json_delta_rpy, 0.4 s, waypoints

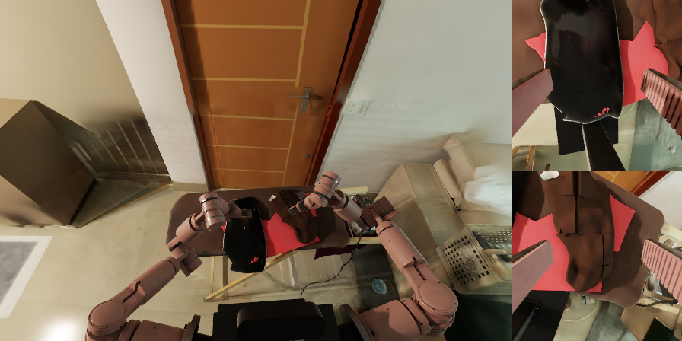R 462 -190 218, 46 -7 -88, 34 -91 25, 81. L 427 93 192, 25 -23 -94, -5 -97 23, 81. Camera -58 46 1129, 62 -4 -78, -7 -100 -1

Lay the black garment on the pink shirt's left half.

{"done": true}
